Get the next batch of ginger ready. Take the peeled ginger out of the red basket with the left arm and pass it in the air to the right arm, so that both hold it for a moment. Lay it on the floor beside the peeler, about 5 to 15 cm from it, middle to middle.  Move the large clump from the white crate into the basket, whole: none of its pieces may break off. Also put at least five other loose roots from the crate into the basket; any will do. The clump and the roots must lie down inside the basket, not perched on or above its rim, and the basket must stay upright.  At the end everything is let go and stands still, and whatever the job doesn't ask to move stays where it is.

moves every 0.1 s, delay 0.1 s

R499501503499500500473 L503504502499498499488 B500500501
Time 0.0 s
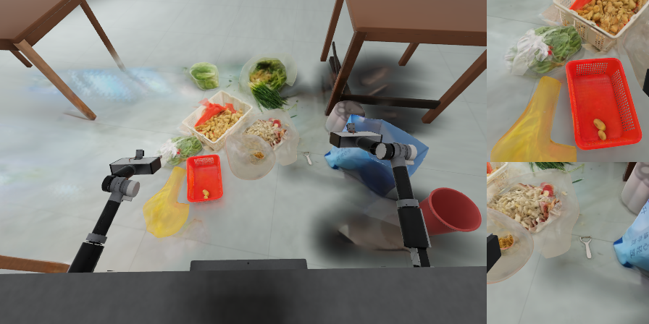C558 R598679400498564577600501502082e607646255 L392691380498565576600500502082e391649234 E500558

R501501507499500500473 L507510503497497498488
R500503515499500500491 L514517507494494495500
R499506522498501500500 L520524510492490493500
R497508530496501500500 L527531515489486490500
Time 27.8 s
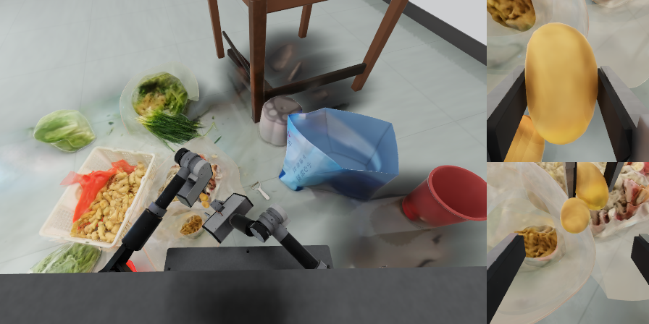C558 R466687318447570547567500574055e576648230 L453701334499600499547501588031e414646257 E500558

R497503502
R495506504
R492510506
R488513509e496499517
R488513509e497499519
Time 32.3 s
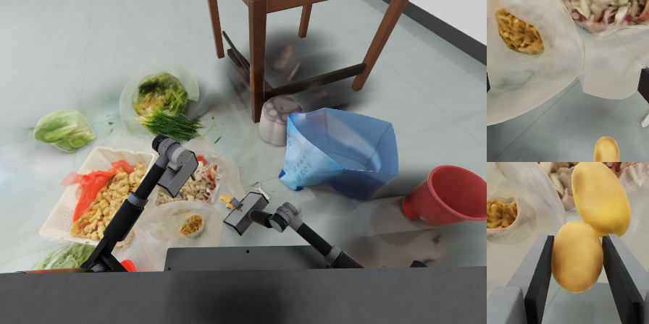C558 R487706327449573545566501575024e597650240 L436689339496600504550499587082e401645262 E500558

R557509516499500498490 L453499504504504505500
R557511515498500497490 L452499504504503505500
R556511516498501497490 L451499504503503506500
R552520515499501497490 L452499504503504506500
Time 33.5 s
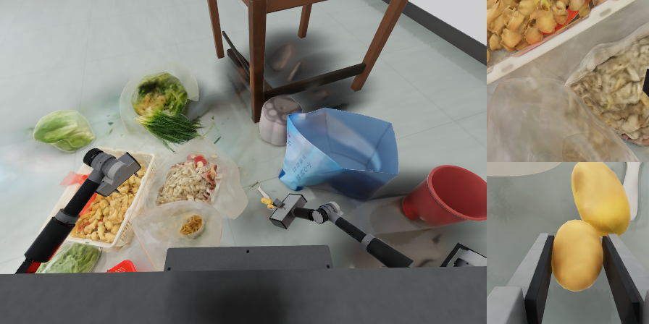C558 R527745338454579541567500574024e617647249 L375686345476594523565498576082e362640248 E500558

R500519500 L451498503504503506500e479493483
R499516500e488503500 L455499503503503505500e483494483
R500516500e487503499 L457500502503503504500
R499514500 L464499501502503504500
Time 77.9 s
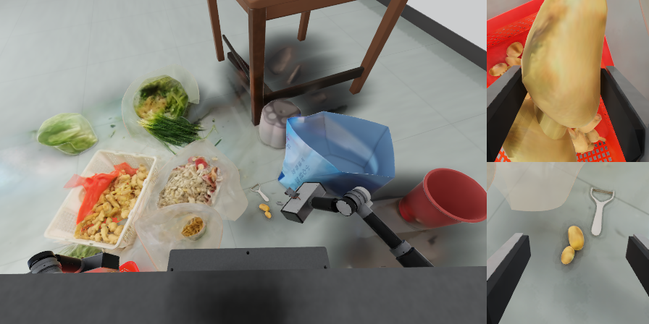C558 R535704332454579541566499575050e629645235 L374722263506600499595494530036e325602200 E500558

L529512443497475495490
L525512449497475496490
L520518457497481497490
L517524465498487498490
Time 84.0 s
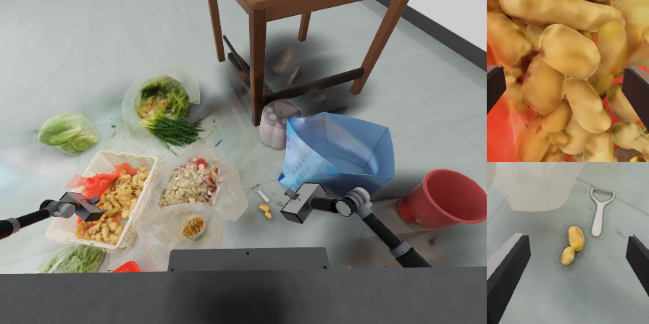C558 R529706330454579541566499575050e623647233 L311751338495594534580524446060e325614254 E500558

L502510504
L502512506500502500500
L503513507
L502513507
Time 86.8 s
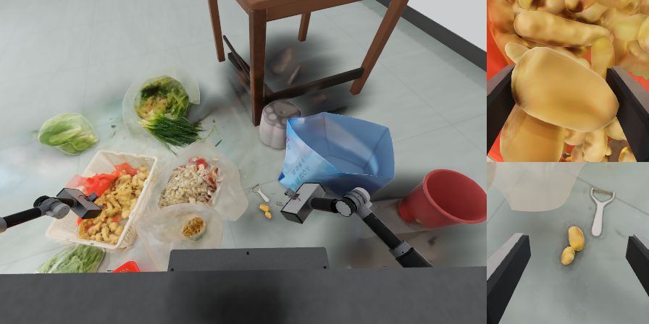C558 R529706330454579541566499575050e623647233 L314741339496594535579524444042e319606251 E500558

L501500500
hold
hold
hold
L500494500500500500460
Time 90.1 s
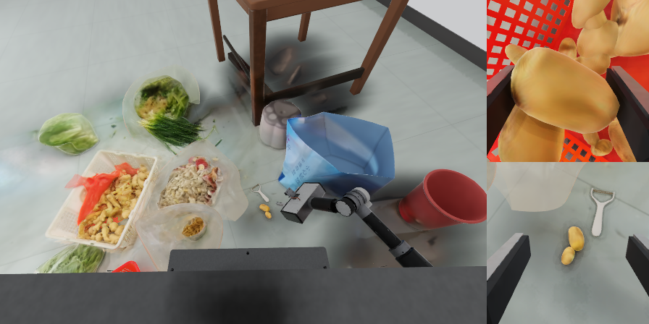C558 R529706330454579541566499575050e623647233 L356753244479589541584538461042e360615160 E500558

L500513500
L500511501
L500509501
L500504501501500500514e508504500
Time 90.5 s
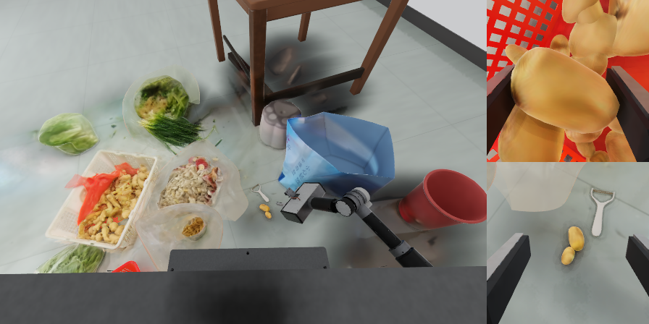C558 R529706330454579541566499575050e623647233 L356758244479588541584538461042e363619161 E500558

L500501500500500500514
L500500499500499500509
hold
hold
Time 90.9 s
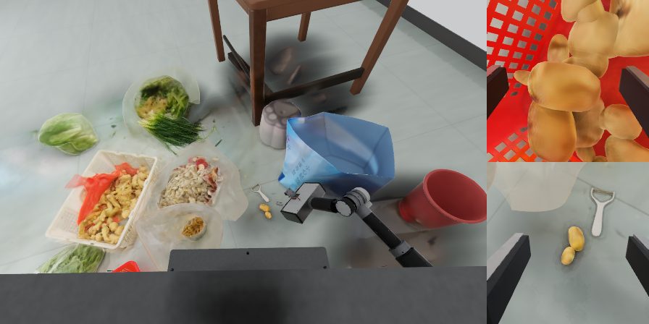C558 R529706330454579541566499575050e623647233 L356758244478588542584539462057e364619161 E500558

hold
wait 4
L501495498
L502490496
L504480491
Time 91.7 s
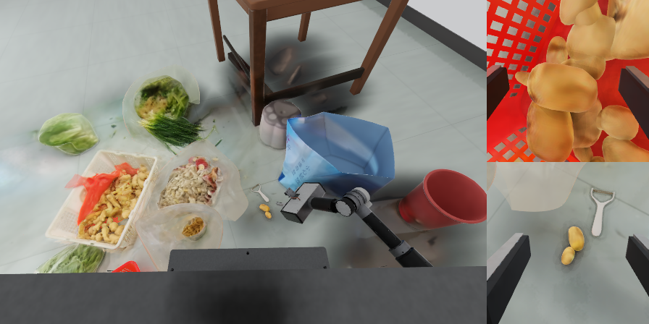C558 R529706330454579541566499575050e623647233 L356757244478588542584539463056e363617159 E500558

L506471487
L505459492499498499500
L501450497498495499500
L492456518498494499482
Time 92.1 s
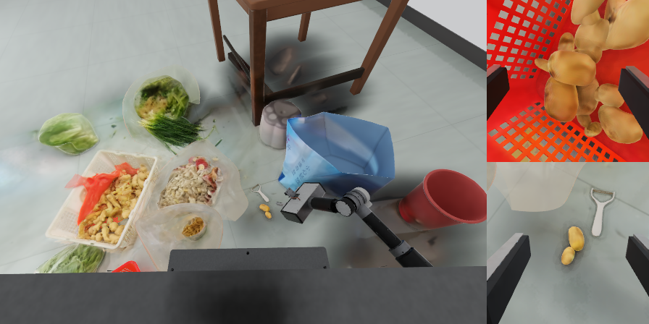C558 R529706330454579541566499575050e623647233 L358743241477589540586538465056e358610156 E500558

L484467536499493498482
L480477550499493498494
L477482558499494499500
L475485560499494499500
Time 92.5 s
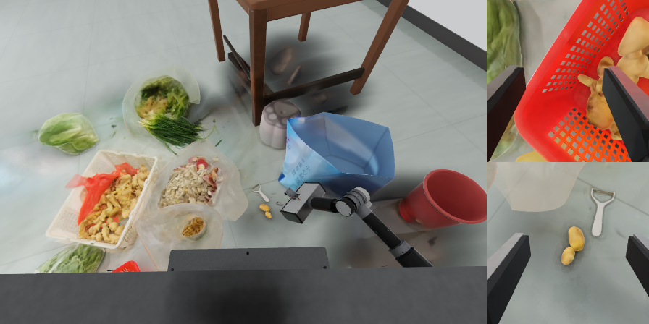C558 R529706330454579541566499575050e623647233 L350730255475590535590535474039e342606165 E500558

L475487562499493499500
L475489563500494500500e480515548
L475490563500494500500e485515549
L473494562499493499500
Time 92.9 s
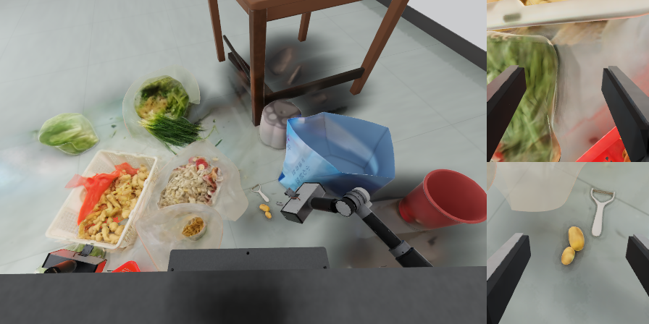C558 R529706330454579541566499575050e623647233 L338725284472592529593533484039e330613189 E500558

L474497562499494499500
L473500561499493499500
L473502562500492499500
L473514555500494500500
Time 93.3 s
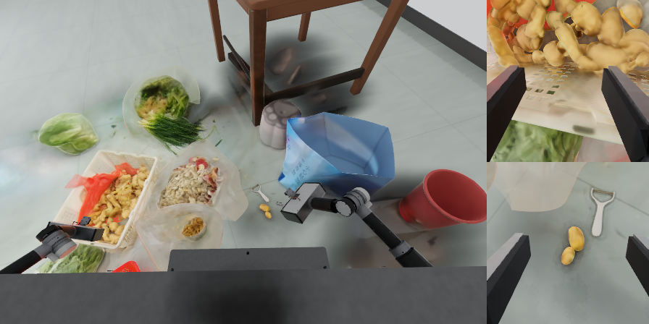C558 R529706330454579541566499575050e623647233 L325726309471593524595531494039e327619211 E500558

L476525546500496500500
L480536533500497500500
L482545519499497500500
L488541512
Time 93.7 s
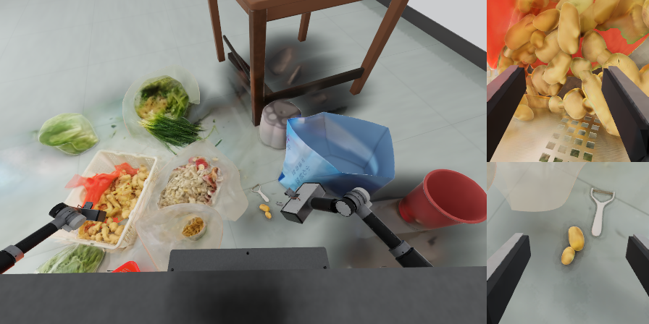C558 R529706330454579541566499575050e623647233 L316739322470593522595531498039e331625227 E500558

L491534508
L492523506
L497512505
L499505502
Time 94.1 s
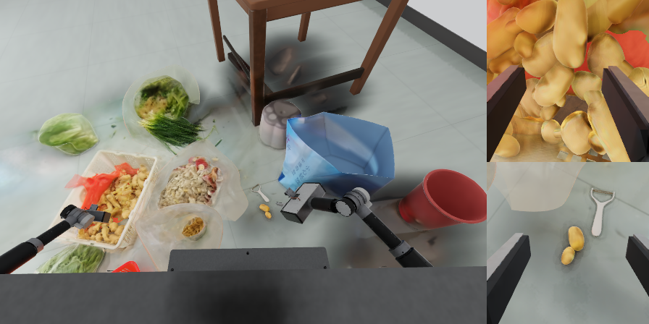C558 R529706330454579541566499575050e623647233 L312752325470593521595531499039e337630235 E500558

hold
hold
hold
L499503501
L498506502
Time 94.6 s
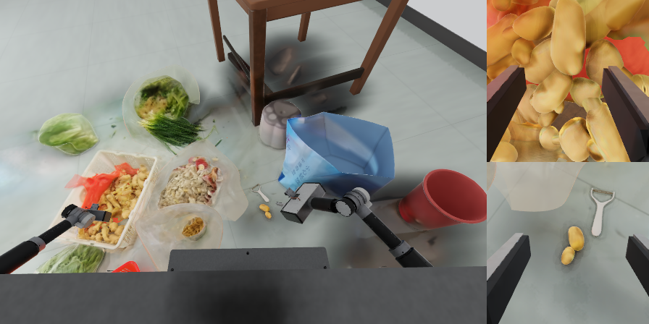C558 R529706330454579541566499575050e623647233 L311753325470593521595531499039e339631237 E500558

L498509502
L498511503
L498512503
L497511503
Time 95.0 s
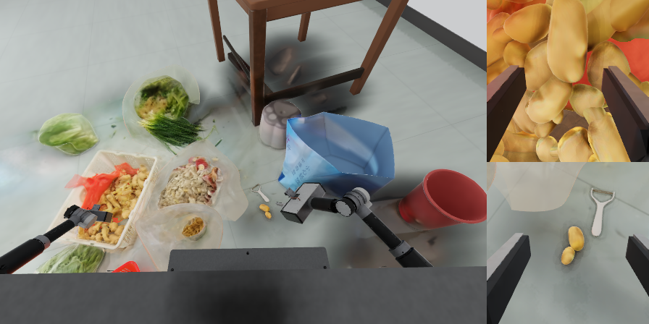C558 R529706330454579541566499575050e623647233 L310758326470593521595531499039e341632240 E500558

L497512503
L497511504
L498509503
L498507503
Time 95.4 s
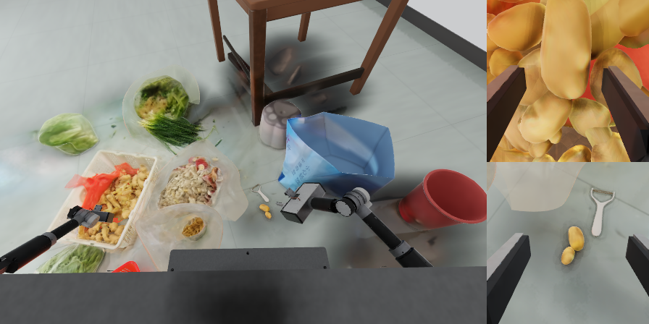C558 R529706330454579541566499575050e623647233 L309762327470593521595531499039e344633245 E500558

L499504501500500500492
L500501501500500500492
L500500500500500499483
L500499500500500499483
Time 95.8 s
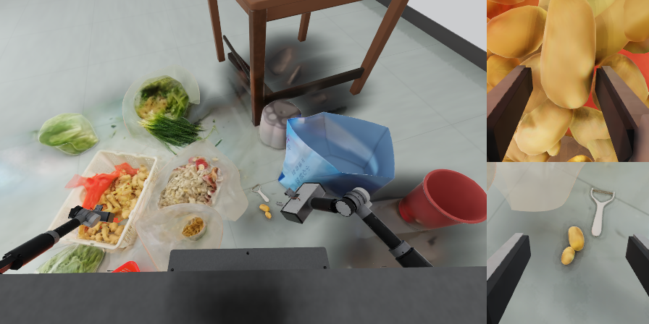C558 R529706330454579541566499575050e623647233 L308763328470593522595531498024e345634247 E500558

L500500500500500500485
L500500500500500500492
L500499500500500500492
L500495499500500500492
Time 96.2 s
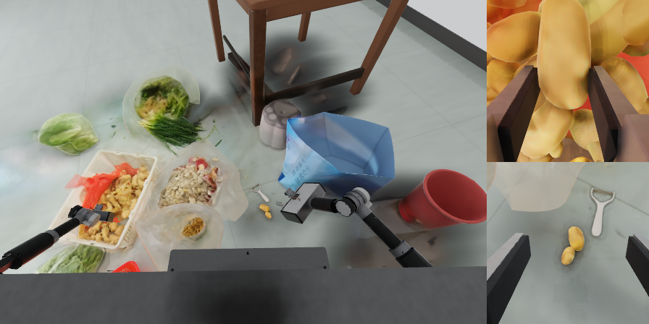C558 R529706330454579541566499575050e623647233 L308763328470593522595531499024e345633247 E500558

L501491498
L501486497
L501481496
L501476495
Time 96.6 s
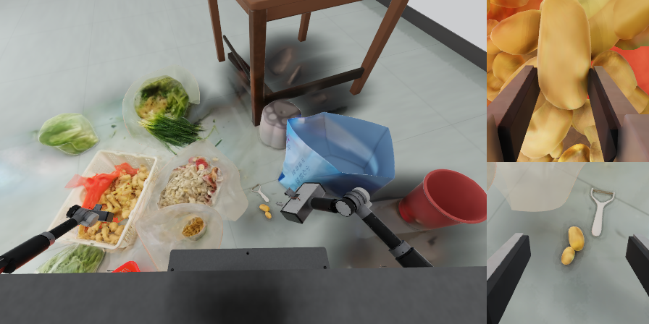C558 R529706330454579541566499575050e623647233 L310758327471593521595531498024e341632242 E500558

L502474494
L502472494
L502471494
L501478496
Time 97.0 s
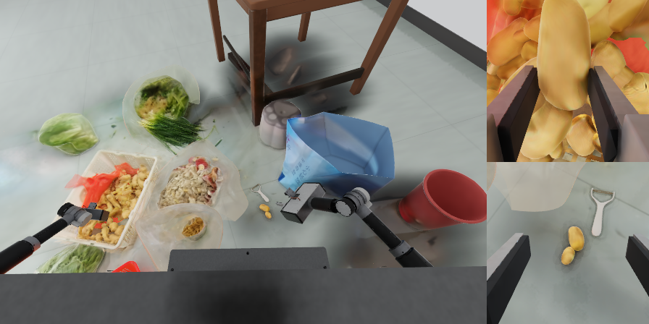C558 R529706330454579541566499575050e623647233 L311748325471593521595530498024e335629235 E500558

L500486497
L499492498
hold
hold
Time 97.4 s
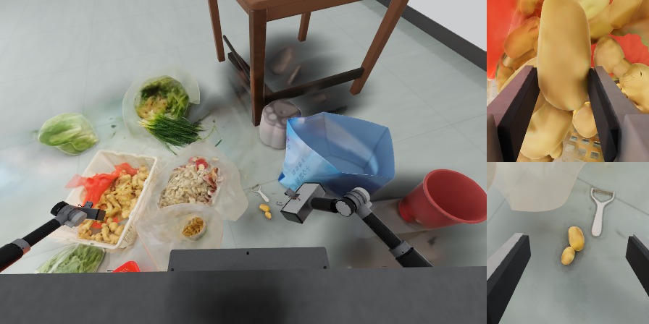C558 R529706330454579541566499575050e623647233 L311743324471593522595530498024e332626231 E500558

hold
L500494500
L500489500
L500476500
L500466500
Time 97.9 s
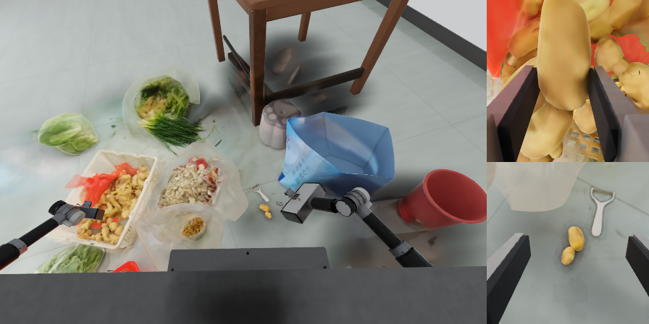C558 R529706330454579541566499575050e623647233 L312738324471593521595530498024e329623229 E500558

L501455497
L503447493499500500490
L513456477496500501490
L522467463495500501490
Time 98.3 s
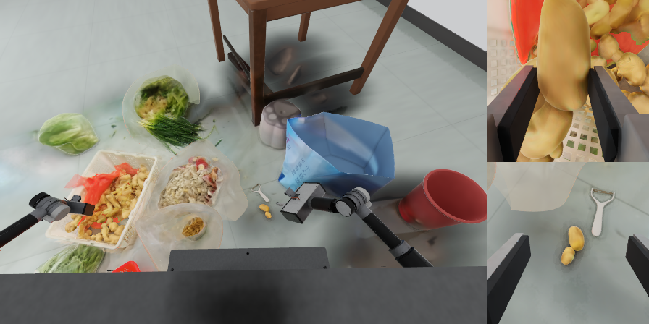C558 R529706330454579541566499575050e623647233 L313720321470593520595531498024e323616224 E500558

L530485451494500499490
L534496444493500499490
L535500443493500500490e508504467
L536502441494500500490e511506465
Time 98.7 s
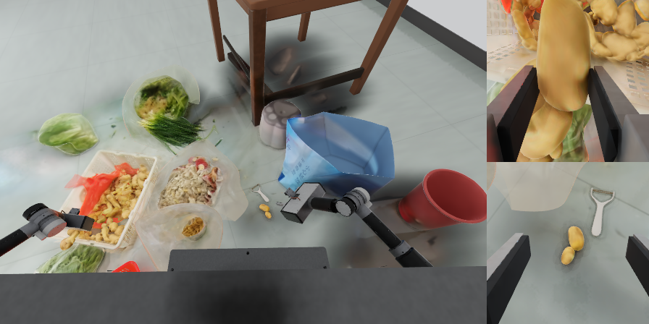C558 R529706330454579541566499575050e623647233 L328713298470595510595531495024e321612212 E500558

L536505443494500500490
L536508442493500499490
L535511443494500499490
L536514442494500500490
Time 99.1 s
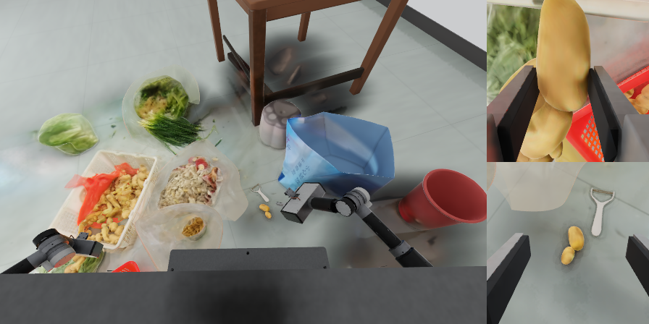C558 R529706330454579541566499575050e623647233 L343716274470595502595530493024e327615199 E500558

L535516443493499500490e523511470
L536518444493499499490e525511470
L535520447493499499490
L532521450492500499490
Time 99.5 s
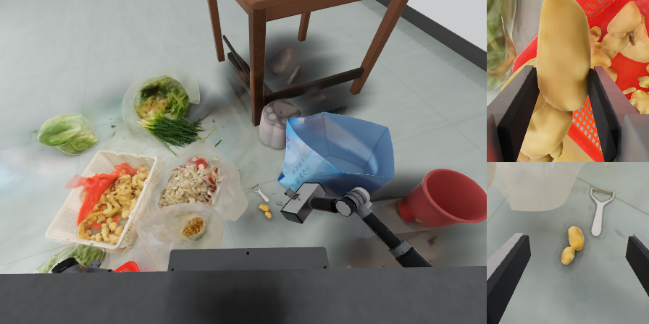C558 R529706330454579541566499575050e623647233 L359724251471595492595528491024e336619188 E500558

L524530461495500500490
L517537473
L509542484498500500490
L504545494
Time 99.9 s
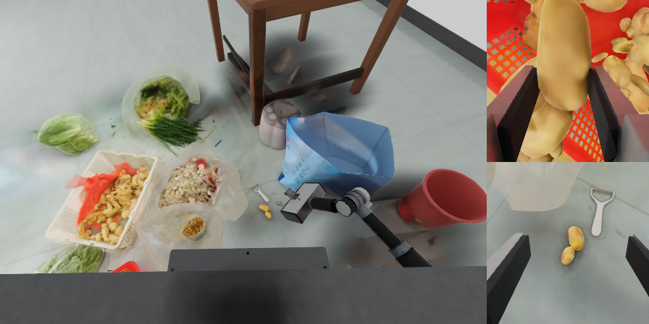C558 R529706330454579541566499575050e623647233 L367739237471595486595528489024e344624184 E500558

L502538501
L500530500e515513506
L500521500
L501514500
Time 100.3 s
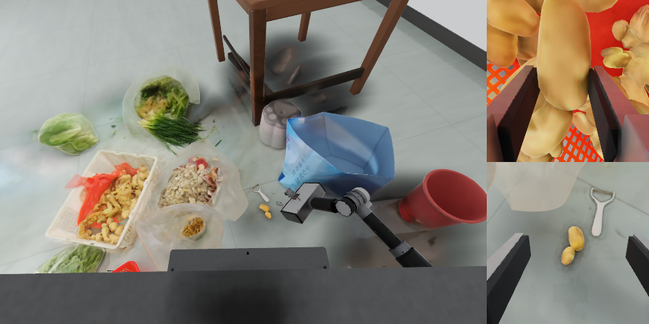C558 R529706330454579541566499575050e623647233 L367753237471595486595528490024e349629187 E500558

L500513501
L500513500
L501511500
L500510500
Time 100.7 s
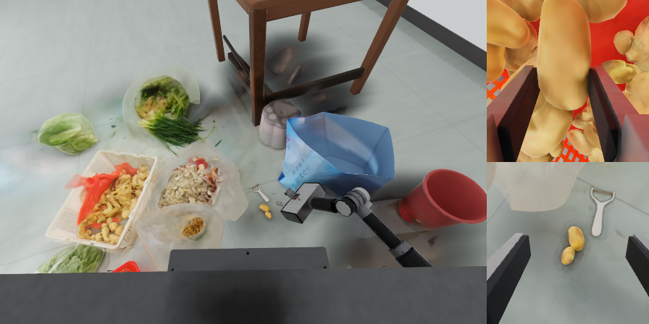C558 R529706330454579541566499575050e623647233 L367758238471595486595528490024e351632188 E500558

L500505501499500500514
L500500501499500500514
L500499501500500500505
hold
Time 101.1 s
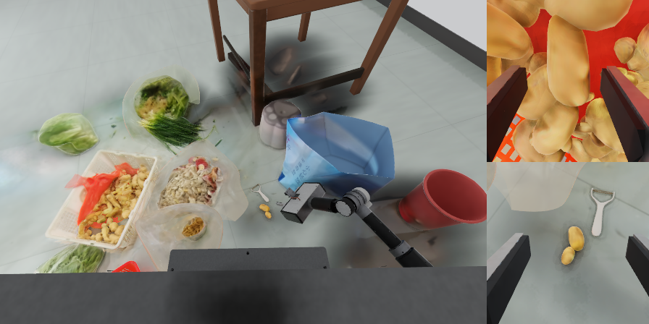C558 R529706330454579541566499575050e623647233 L366760238471594486595528490037e352633190 E500558

hold
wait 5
L502496500
L503492501
L505482502
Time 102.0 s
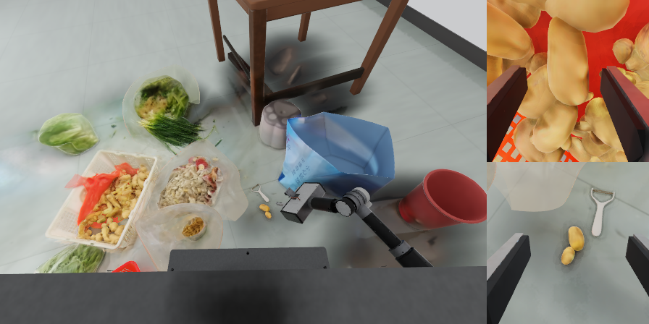C558 R529706330454579541566499575050e623647233 L367758239471594486595528490037e351632189 E500558

L508473503
L507462503
L504454502
L491454497500500499540
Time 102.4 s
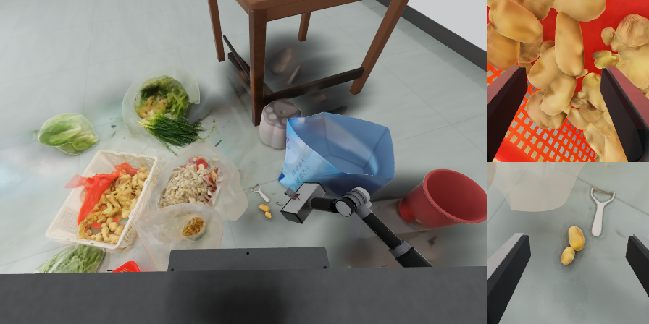C558 R529706330454579541566499575050e623647233 L370742240471595486595528490037e347627185 E500558

L478456490500500500540
L469462488500500500518
L466468484
L469473487e483463485
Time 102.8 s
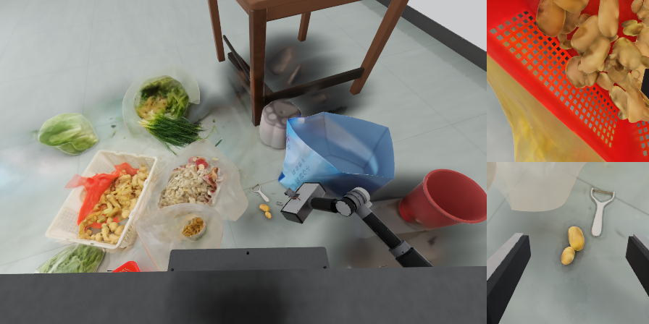C558 R529706330454579541566499575050e623647233 L361727236472595485596527491081e339617180 E500558

L475478488e492464487
L483484492
L489490495
R499503500 L495495498
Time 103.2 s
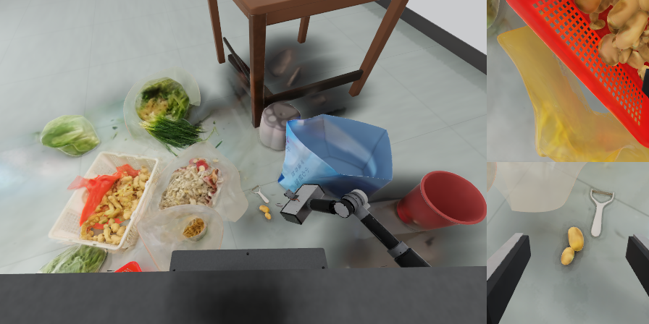C558 R535709331454579541566499575050e628647233 L357723233471595485596528490081e339608178 E500558

R500504500 L499498499
R500504500
R500503500
hold
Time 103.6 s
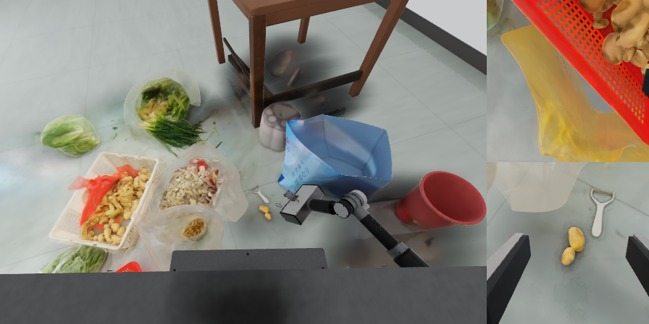C558 R533706335455579541567499574050e625643237 L353719238471595486596527489081e336603183 E500558

hold
Le497497502
Le496497503
Le496497503
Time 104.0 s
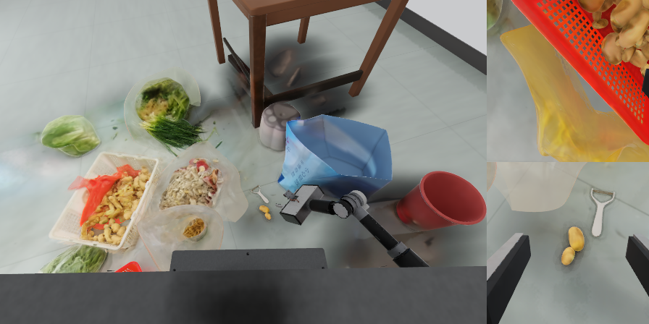C558 R533706335455579541567499574050e625643236 L354719238471595486596527489081e336603182 E500558

Le496497503
Le496497503
Le496497504
Le495497504
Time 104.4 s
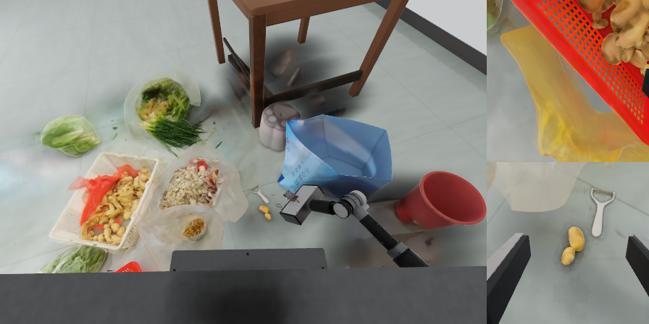C558 R533706335455579541567499574050e625643236 L354719238471595486596527489081e336603182 E500558

Le495497504
Le495497504
Le495497504
Le495497504
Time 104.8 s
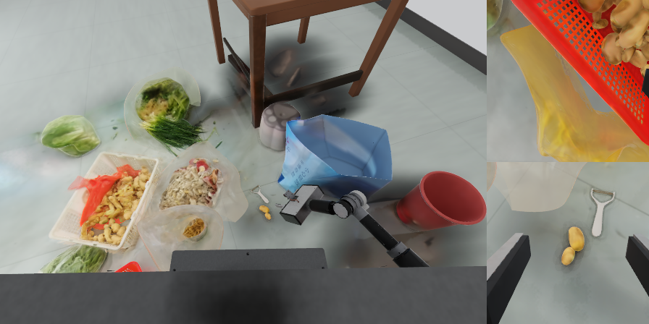C558 R533706335455579541567499574050e625643236 L354719238471595486596527489081e336603182 E500558

Le495497504
Le495497504
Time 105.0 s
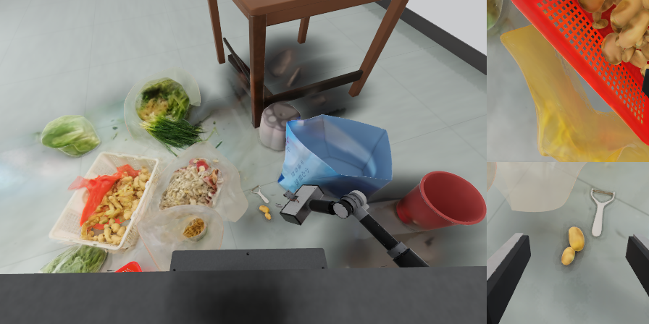C558 R533706335455579541567499574050e625643236 L354719238471595486596527489081e336603182 E500558

done
